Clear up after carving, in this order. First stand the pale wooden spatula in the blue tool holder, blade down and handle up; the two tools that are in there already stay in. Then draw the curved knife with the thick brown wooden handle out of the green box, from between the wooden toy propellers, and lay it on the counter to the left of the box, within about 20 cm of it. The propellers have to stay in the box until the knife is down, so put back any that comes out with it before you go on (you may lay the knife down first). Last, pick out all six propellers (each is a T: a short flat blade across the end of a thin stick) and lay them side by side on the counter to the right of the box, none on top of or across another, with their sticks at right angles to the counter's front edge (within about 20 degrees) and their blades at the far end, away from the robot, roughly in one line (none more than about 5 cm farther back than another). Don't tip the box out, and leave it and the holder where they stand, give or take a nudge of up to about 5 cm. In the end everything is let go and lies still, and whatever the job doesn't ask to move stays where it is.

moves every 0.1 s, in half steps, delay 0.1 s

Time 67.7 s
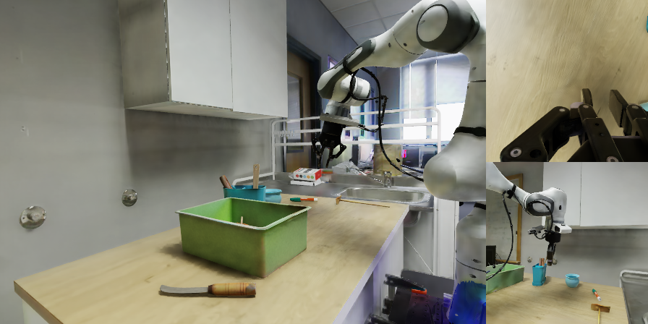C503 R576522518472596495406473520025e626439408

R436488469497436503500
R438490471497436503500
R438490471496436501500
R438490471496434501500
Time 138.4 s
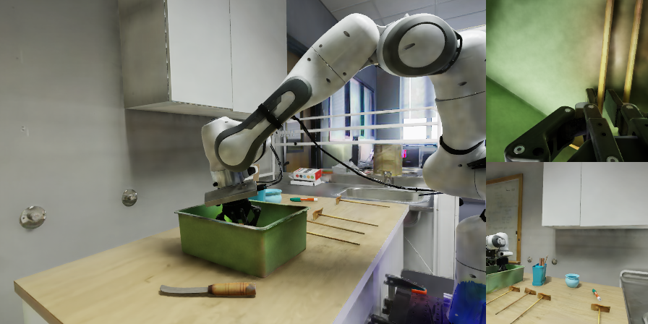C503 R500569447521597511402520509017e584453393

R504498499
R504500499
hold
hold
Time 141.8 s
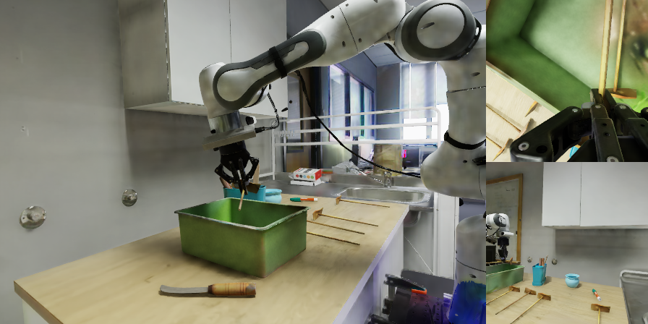C503 R501534447522597510403521509006e595447395

R501504502
hold
hold
hold
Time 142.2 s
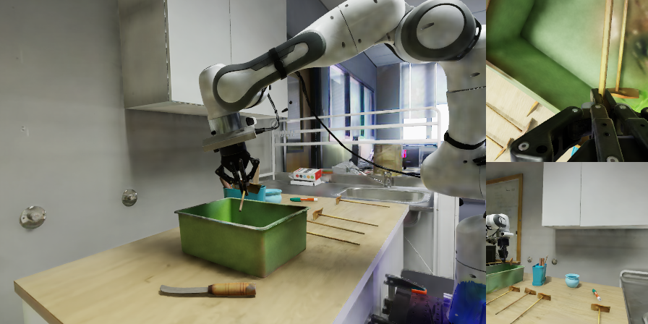C503 R501535447523597510403522510006e595447395

hold
hold
hold
hold
hold
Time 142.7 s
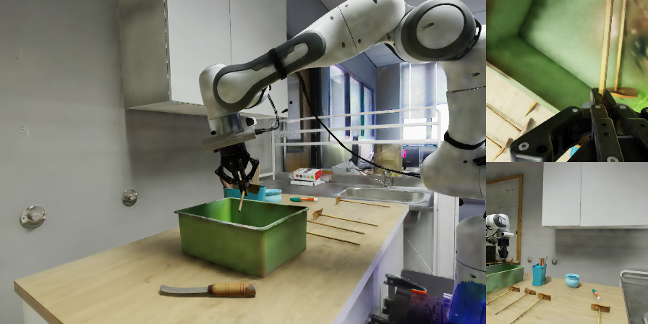C503 R501535447522597511403521510006e595447395

hold
R519498516500496500494
R537498531499492498494
R558498549498486499494
R571498558496482499494
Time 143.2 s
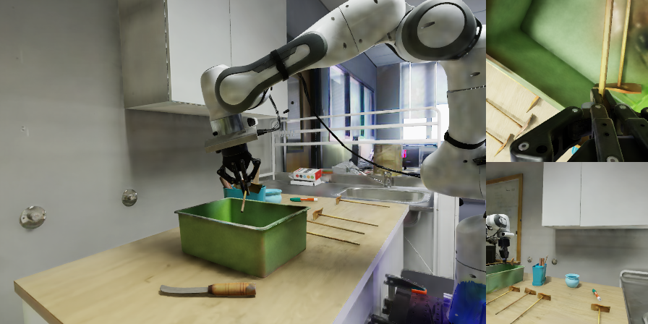C503 R503535450523597513403522509006e597446396

R578498560494480500494
R560498540492484502494
R559500536492480502494
R560500540494474500494
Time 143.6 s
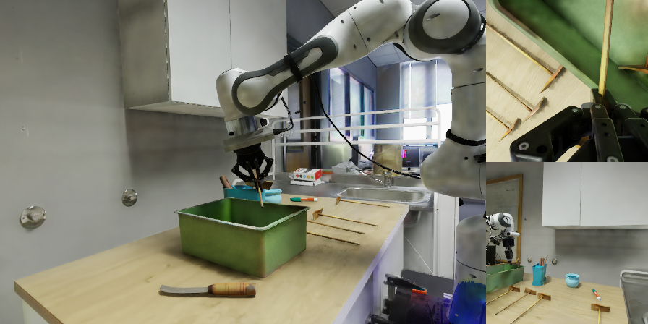C503 R513535460523596514403523503006e604443401

R567500548494468500494
R556500539494472500494
R556500541492474502494
R560500546494474500494
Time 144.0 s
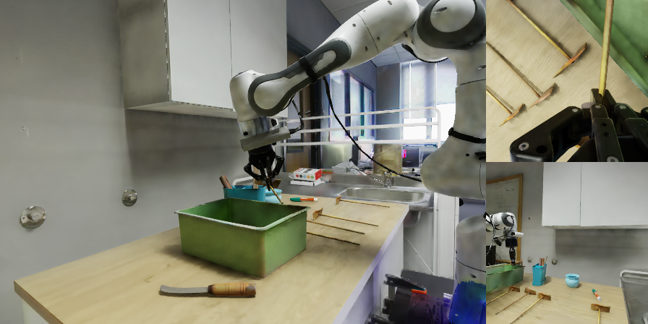C503 R522535468523596516403524491006e613441408

R568500554494472500494
R555500545494476502494e574502561
R558498549494478502494e580506566
R561498550494476502494
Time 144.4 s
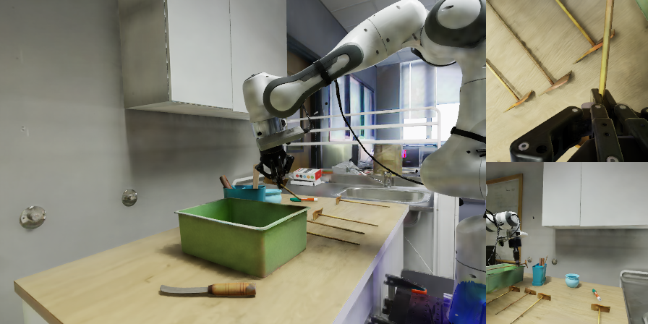C503 R531535476522596518405525481006e622440414

R566498553494474500494
R554498541494478500494
R557498545494478500494
R565498551496478499494
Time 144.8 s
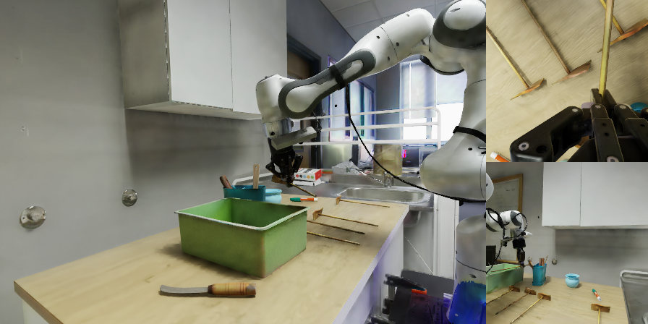C503 R539535483520596519407525471006e632442422

R574498561497476497494
R563496550497480497494
R563498551497478497494
R566500555499474496494
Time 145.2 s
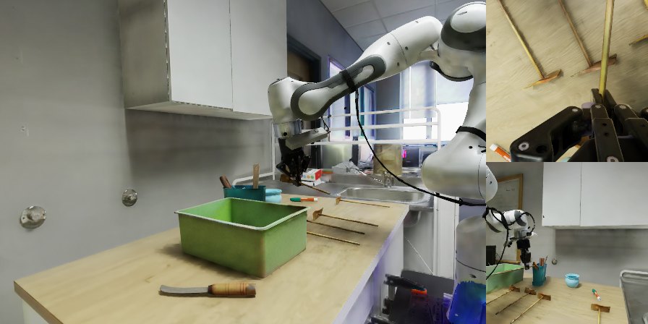C503 R548536491519596520411525462006e641444427

R575502563499472496494e566522522
R561502552499478496494e557518518
R562506554498478499494
R564510555498476499494
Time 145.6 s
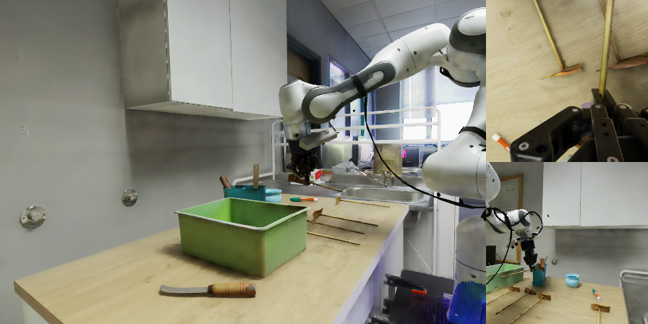C503 R557537499518596522416526453006e649446430

R573514563499474496494
R559510552499478498494
R560518554499480498494
R561524556499480498494
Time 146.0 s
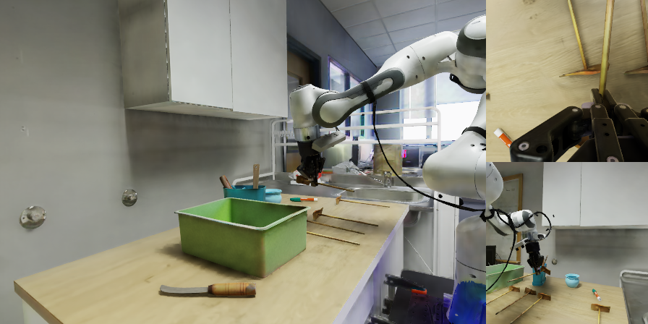C503 R566539506516596523421527444006e656449432

R567530565501478498494
R556524554501482498494
R558530553501480498494
R558536553501478498494
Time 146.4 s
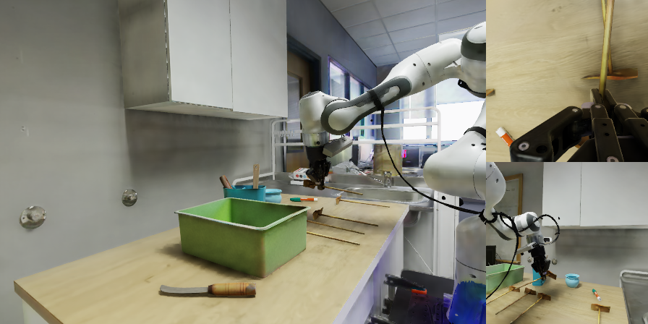C503 R574544514515596525427527438006e661452433

R563544560501476498494
R553536550501480498494
R552540548501480498494
R552544548501480498494
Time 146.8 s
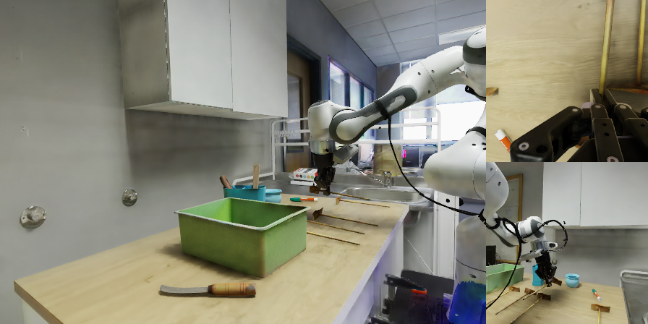C503 R581551520513596526433528431006e665455435

R553546550503480495494
R549542545501482496494
R534538534501488498494
R519534524501492498494
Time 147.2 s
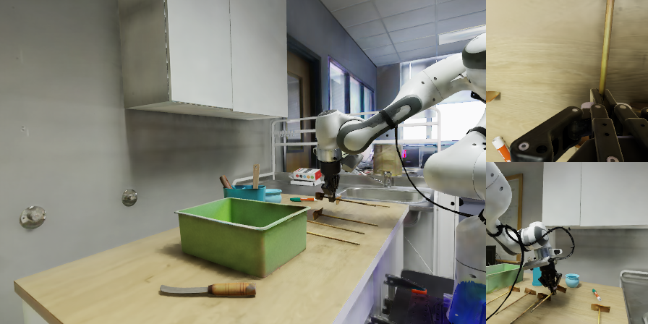C503 R588559525511596527439528426006e668457436

R509530518503494497494
R507524517503496497494
R508518516
R511514518e480488501
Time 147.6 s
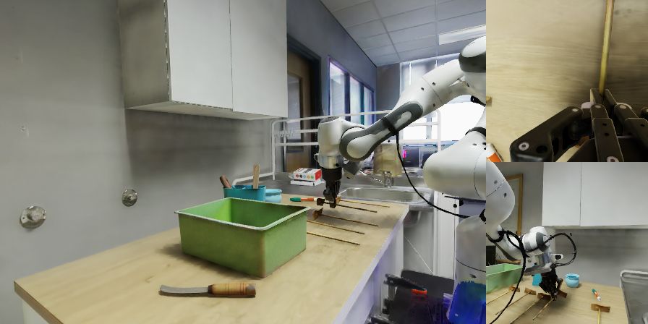C503 R588565526510596527442528424006e668459439

R513512517e480488501
R513510519
R515508519505502495494
R513506519505502495494
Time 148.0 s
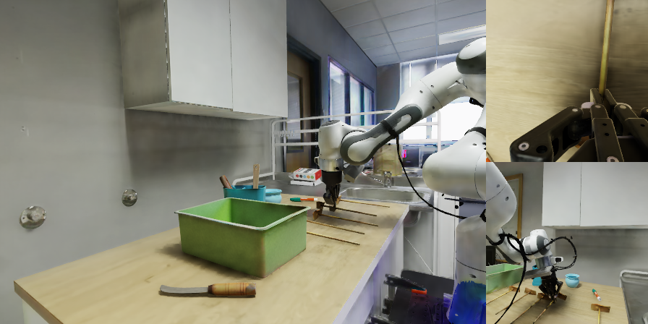C503 R588568526509596526442526423006e668459440

R513500519505504495519
R513496519505504495519
R516492521507504494518
R516490521507504496508
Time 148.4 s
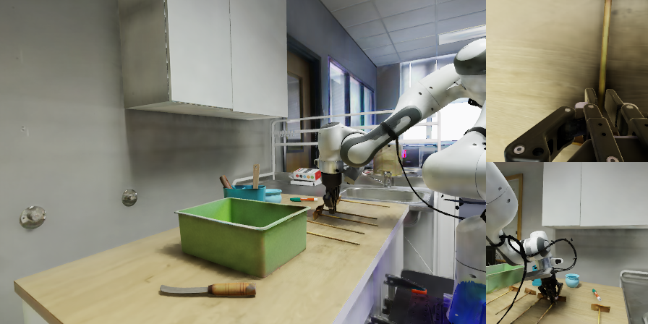C503 R588569526509596526443526422021e667460441

R516488521507504496500
R516490521505504497500
R517490518505504495500
R515490517505504495500
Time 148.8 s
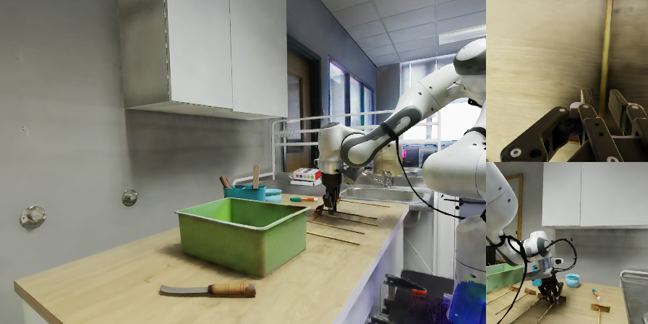C503 R588569526509596527442527423025e667459440

R509490512505502497500
R506492507
R502496501
hold
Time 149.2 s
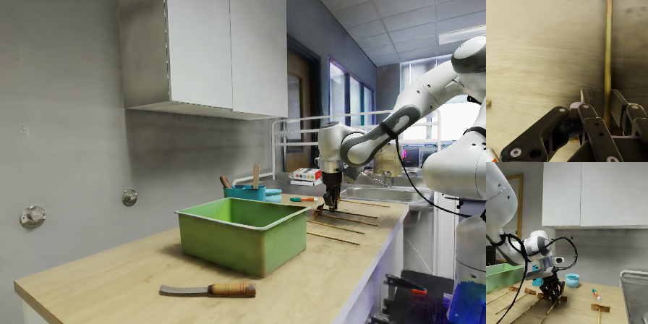C503 R589568529511595529442530424025e665458440

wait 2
R499502496
R499502496
R497502497
R497502495
R497502495
R497502495
R497502495
R497502495
R497502497
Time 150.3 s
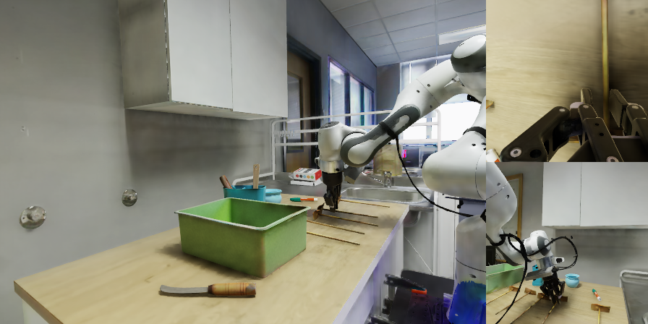C503 R590568529512595529442530425025e665457439

hold
hold
hold
hold
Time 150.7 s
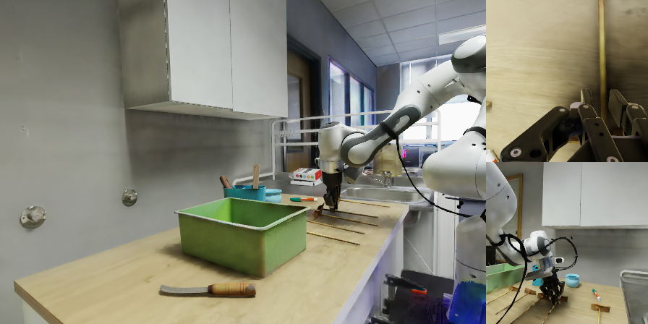C503 R589568528511595529442530424025e665457439

hold
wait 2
R497474495
R493450487
R475418469496506499500
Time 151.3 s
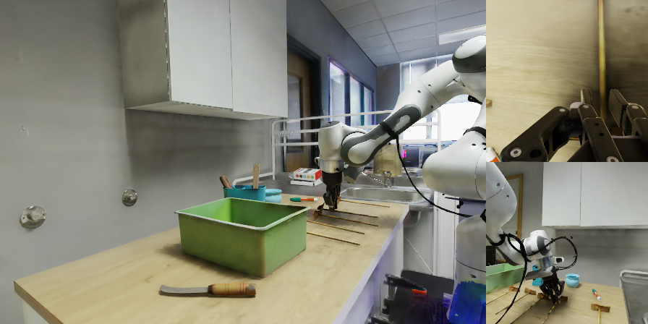C503 R589567528510595530442530424025e666457439

R462396452491514498500
R441390435489522499500
R428386430489528499500
R418392427489534499500
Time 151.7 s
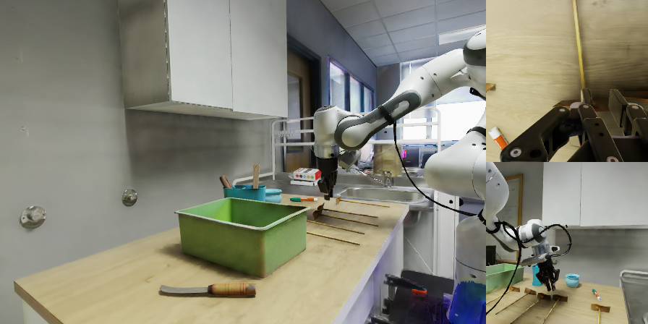C503 R581552521509596527437527427025e666455434

R414398426489538499500
R418418433489534499500
R424436441491532496500
R430450446493528496500e422466486
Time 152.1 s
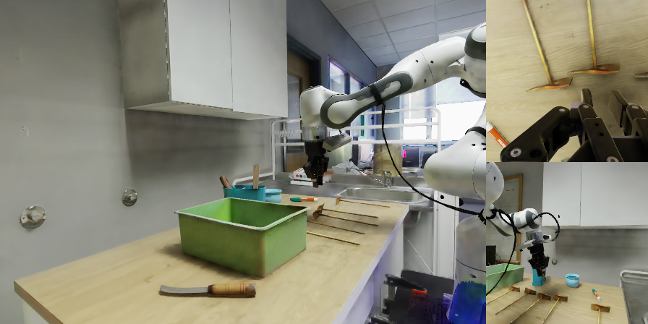C503 R568539509509597520426520436025e661451432

R449462464495524495500
R448468462495524495500
R444470459495526495500
R435470449493530498500
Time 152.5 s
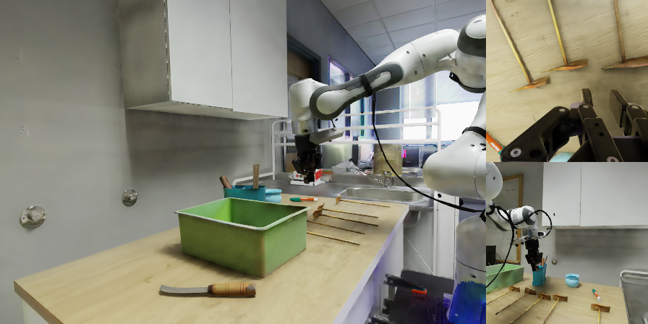C503 R559535501509598516420517443025e655448431

R446472461495526497500
R443474457495524497500
R438476454495526497500
R430478448493528498500
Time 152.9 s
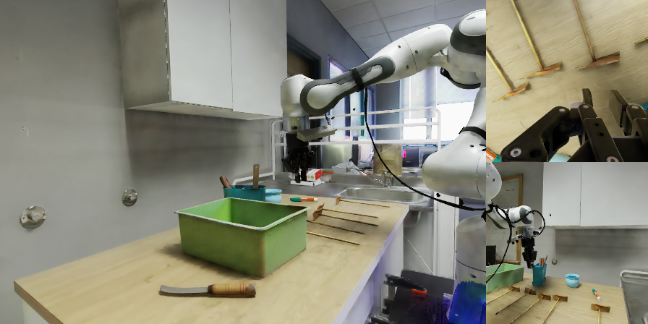C503 R550533494509599513414514451025e648446430

R442480460495522497500
R440482460497522497500
R437486459495524497500
R427488451496526499500
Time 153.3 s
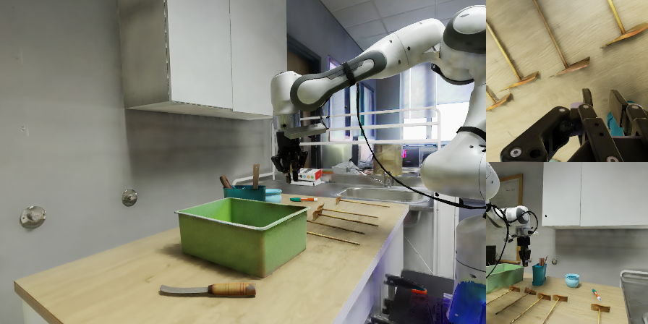C503 R541532486508599509409511459025e642444428

R439488465498522499500
R433488464498524501500
R426490462499526502500
R418490458497530505500
